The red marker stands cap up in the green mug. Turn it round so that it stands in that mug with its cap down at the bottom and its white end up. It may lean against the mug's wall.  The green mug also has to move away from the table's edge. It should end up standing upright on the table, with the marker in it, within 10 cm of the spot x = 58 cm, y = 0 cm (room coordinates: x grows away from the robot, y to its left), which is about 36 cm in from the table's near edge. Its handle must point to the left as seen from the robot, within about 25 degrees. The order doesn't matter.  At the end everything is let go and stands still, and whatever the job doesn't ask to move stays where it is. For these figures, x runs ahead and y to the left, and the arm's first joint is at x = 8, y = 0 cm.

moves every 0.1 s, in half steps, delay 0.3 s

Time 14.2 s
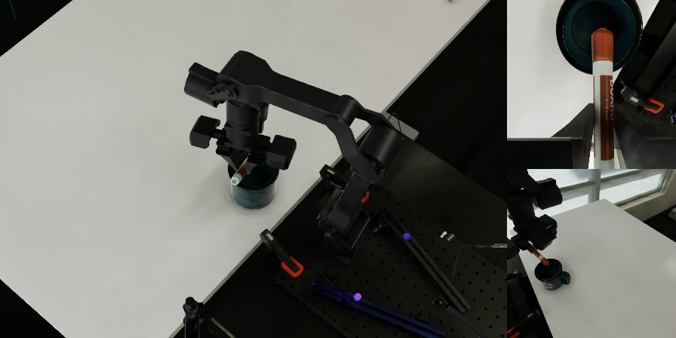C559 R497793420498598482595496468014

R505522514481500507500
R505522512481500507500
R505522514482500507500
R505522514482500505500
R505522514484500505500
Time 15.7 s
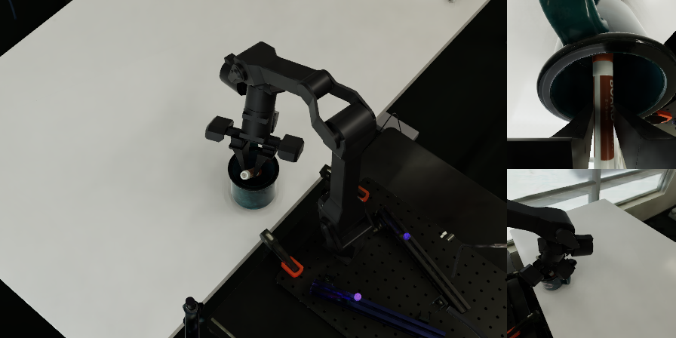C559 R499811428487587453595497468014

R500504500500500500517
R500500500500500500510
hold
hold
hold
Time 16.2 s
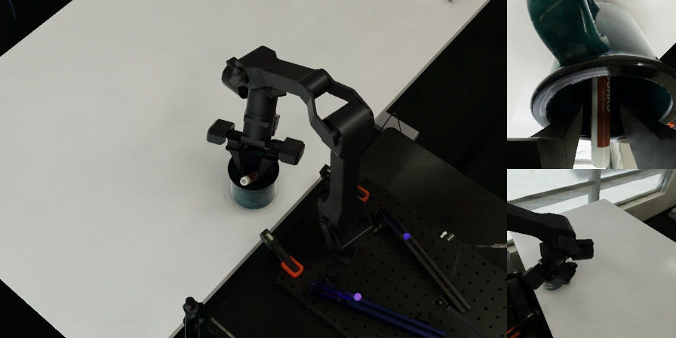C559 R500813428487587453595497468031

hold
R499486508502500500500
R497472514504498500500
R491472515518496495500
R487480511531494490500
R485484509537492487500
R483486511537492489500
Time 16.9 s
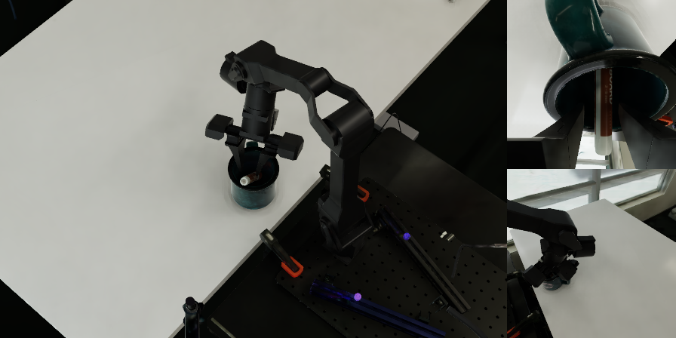C559 R499809430488589456595497469031

R479484512537492489500
R475482512537494491500
R469476516530496494500
R465472519524496494500
R477480514512498497500
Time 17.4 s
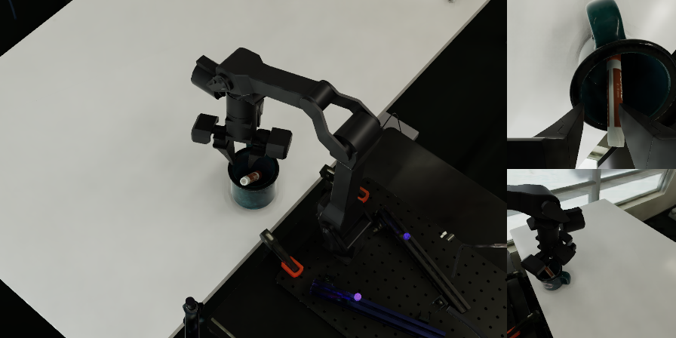C559 R494806433501599487597496476031

R492494505
hold
hold
hold
R500512500
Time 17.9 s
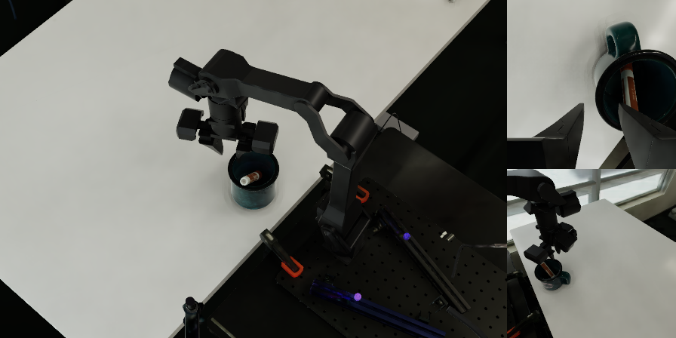C559 R490802436503600497597496477031

R500524498
R502520498
R502520498
R500524498
R500518498
R500518500
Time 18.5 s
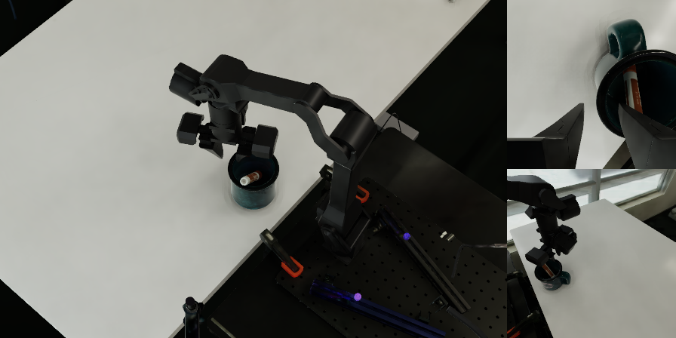C559 R490806435503600497597496477031

R500522500
R502518500
R500516500
R500518500
R500520500
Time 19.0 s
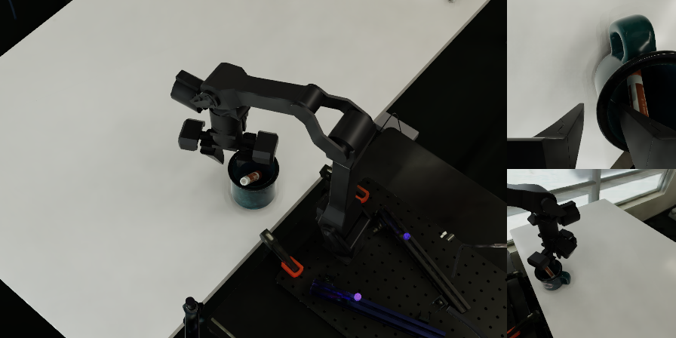C559 R490811435503600497597496477031

R502518500
R500516500
R502514498
R500508500500500500469
R500502500500500500469
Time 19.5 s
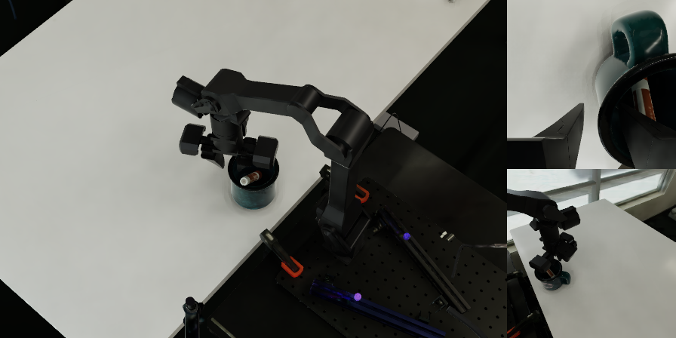C559 R490815435503600497597496477031

R500500500500500500484
R500500500500500500492
R502500498500500500492
R500500500500500500492
R500490500
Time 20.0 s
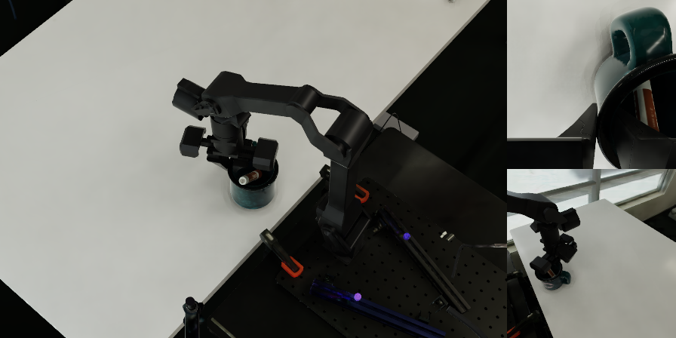C559 R490816435503600497597496477008

R502480500
R500468500
R498458500
R498472500500474500492
R498488500500448500492
R500498500500416500492
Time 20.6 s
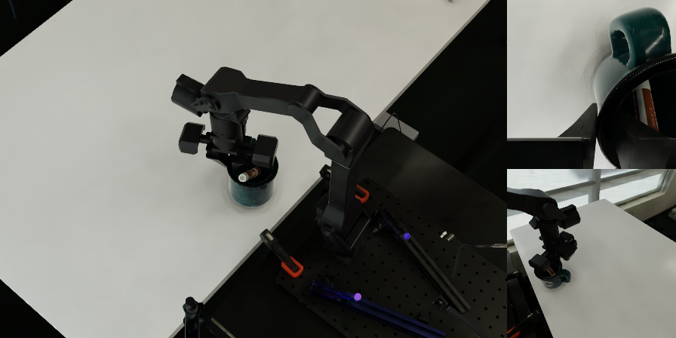C559 R490811435503600497597496477008

R498498502500398502492
R500498500500388502492
R500498500500388500492
R500498500502388500492
R498498502500388502492
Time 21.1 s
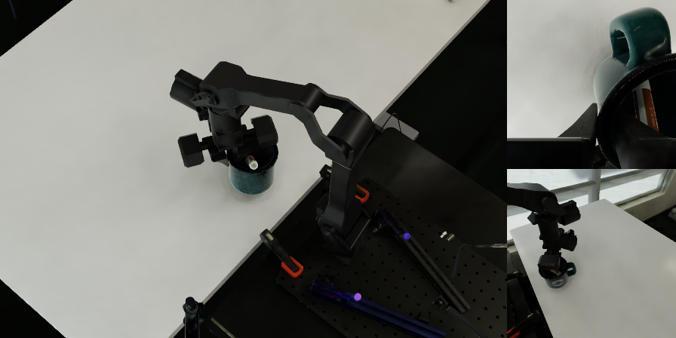C559 R490810435504600496589498546008

R500500500500408500492
R500498500500428502492
R500498500500464502492
R500498500502488500492
hold
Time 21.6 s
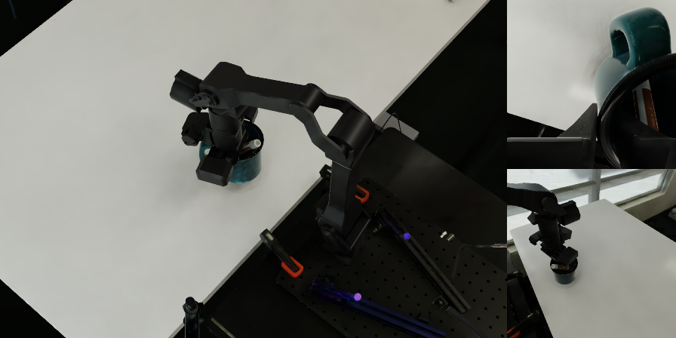C559 R490810435504600497525502597008

hold
hold
hold
R494496506500496502492
R481494517500488502492
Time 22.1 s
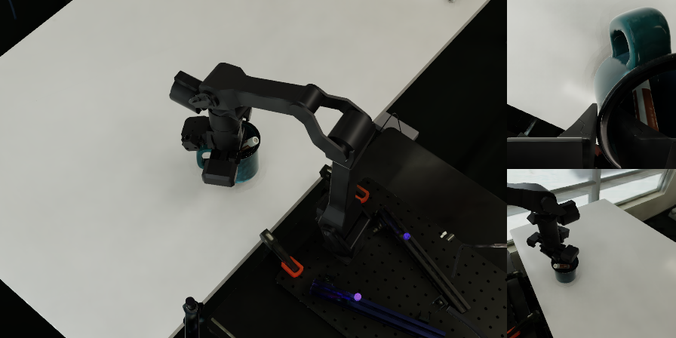C559 R490810435504600497519502598008

R462490531502478502492
R443486544504468502492
R432486555506460502492
R425490564506454502492
R423496568506452502492
R427500568506450502492
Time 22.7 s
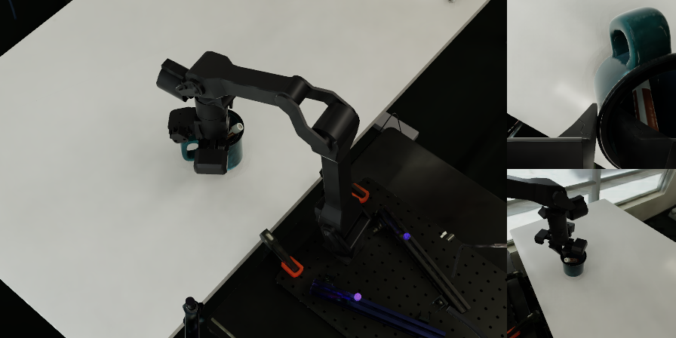C559 R479808443502600499498501600008

R431506563506452500492
R438510557506456500492
R449512548506464500492
R465510537506472500492
R480506522504482500492
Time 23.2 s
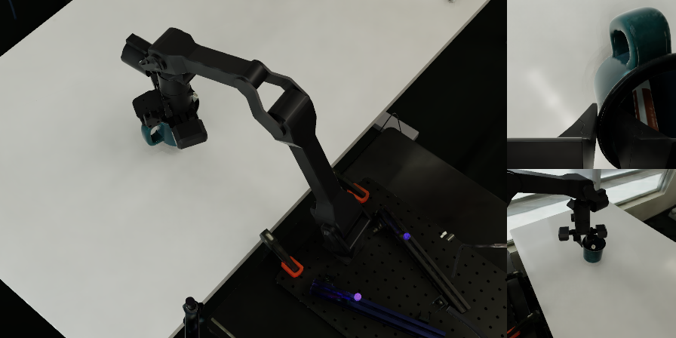C559 R461810459500600503457497590008

R493504509502492500492
hold
hold
hold
hold
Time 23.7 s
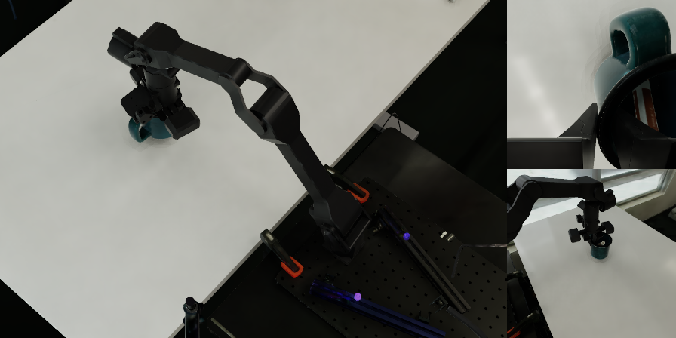C559 R456812464500600505445496584008

R498502500
R498506500
R500508500
R500508500
R500508500
R500506500
R502510500
R500510500
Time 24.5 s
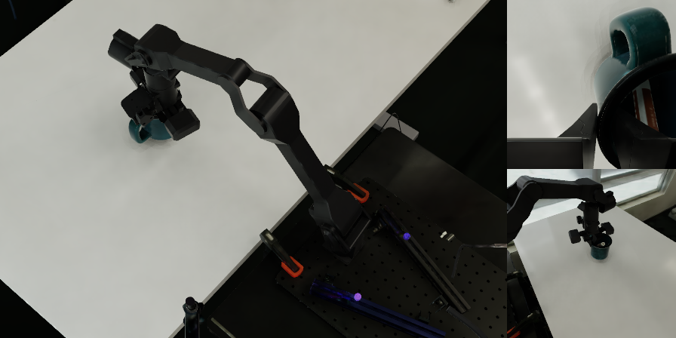C559 R456813464500600505445495584008

R500506500
R500506500
R500508500
R500508500
R500510500
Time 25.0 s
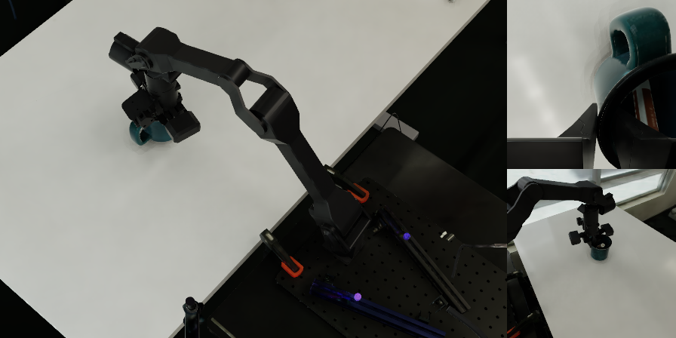C559 R457815464500600505445495584008

R500510500
R502508500
R502510500
R502514500
R502512498
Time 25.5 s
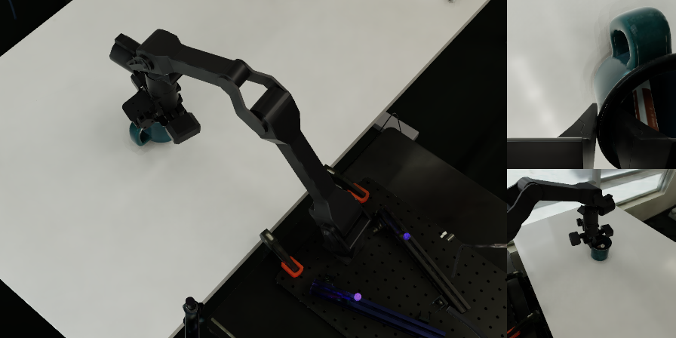C559 R456816464499600506445494584008

R500500500500500500492
hold
R500504500
R500506500
R500506500
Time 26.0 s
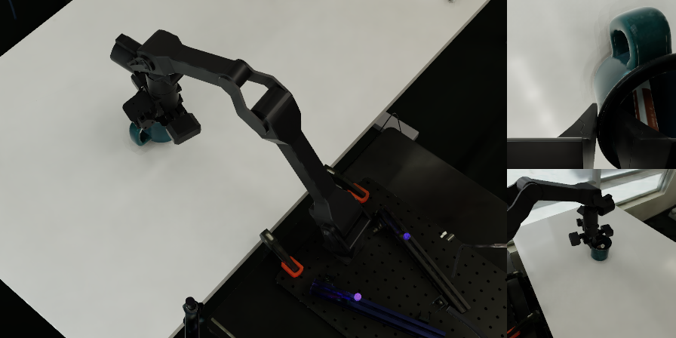C559 R456816464498600506445494584008

R502504500500500500523
R502504500500500500523
R500504500500500500520
hold
hold
hold
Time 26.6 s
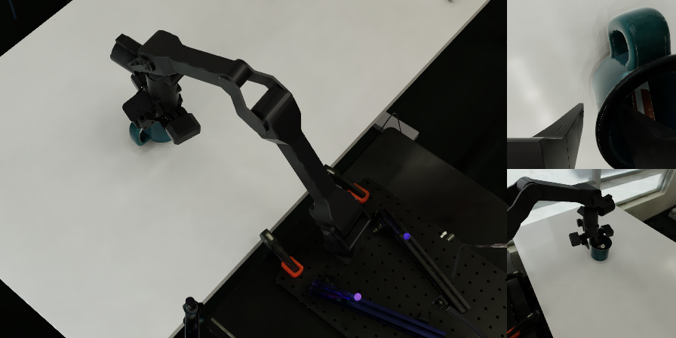C559 R456817464498600507445493584031

hold
R500486500
R502472500
R502442500
R500420498
R517408485
R534412471
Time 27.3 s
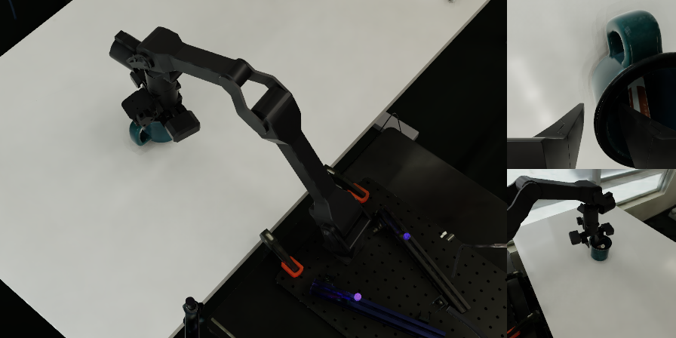C559 R456811465498600507446493584030

R525450480
R508482493
hold
hold
hold
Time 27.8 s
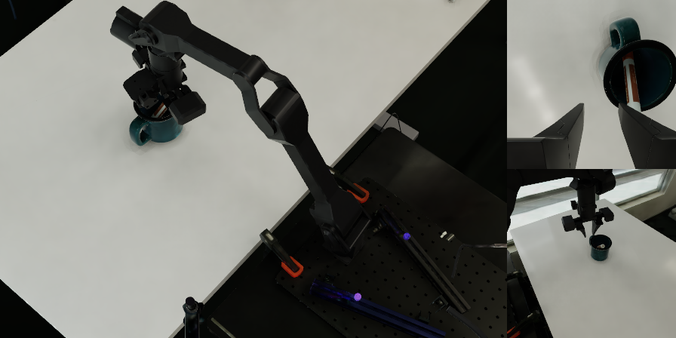C559 R460795461498600507445493584030

hold
hold
hold
hold
hold
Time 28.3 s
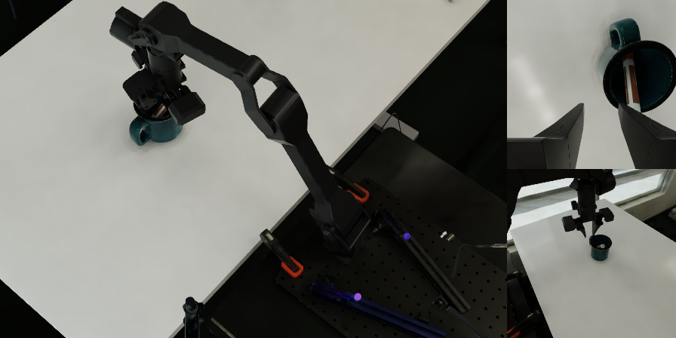C559 R460795461498600507445493583030

hold
hold
hold
hold
hold
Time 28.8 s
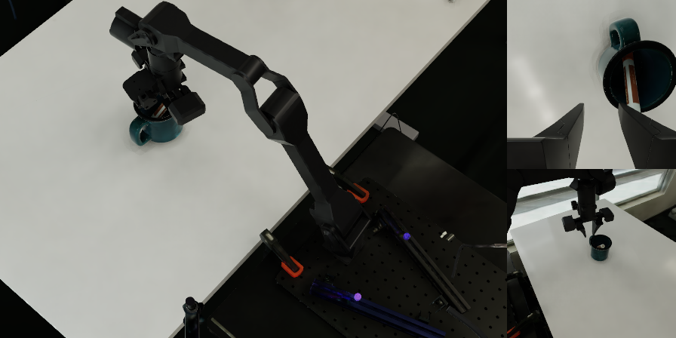C559 R460795461498600507445493583030

hold
hold
hold
hold
hold
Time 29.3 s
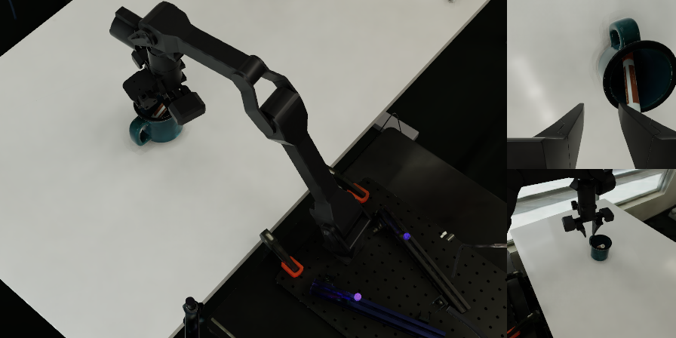C559 R460795461498600507445493583030

done
